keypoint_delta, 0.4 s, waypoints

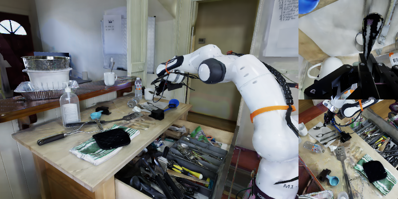R 75 347 1261, -36 82 44, -76 2 -65, 10. Camera 464, 1 30 95, 100 -2 0

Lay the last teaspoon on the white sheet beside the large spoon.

R512548541497502492511501505
